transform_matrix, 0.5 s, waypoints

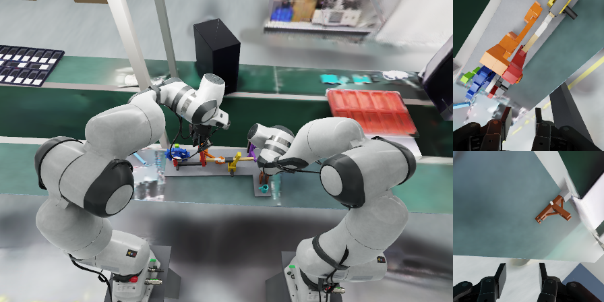R 434 -360 175, -5 -76 -65, 61 -54 59, 44. L 442 131 283, -15 21 -97, -77 -64 -2, 33. Camera -132 6 1185, 53 0 -85, 4 -100 2
right matrix: 0.794 0.607 -0.049 0.434 0.362 -0.536 -0.763 -0.360 -0.489 0.587 -0.645 0.175; gripper: 0.044
left matrix: 0.622 -0.769 -0.148 0.442 -0.740 -0.639 0.210 0.131 -0.256 -0.022 -0.966 0.283; gripper: 0.033

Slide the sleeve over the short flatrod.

right matrix: 0.948 0.176 -0.264 0.488 0.109 -0.961 -0.253 -0.523 -0.299 0.211 -0.931 0.155
left matrix: 0.282 -0.959 -0.039 0.474 -0.956 -0.284 0.069 0.032 -0.077 0.018 -0.997 0.242
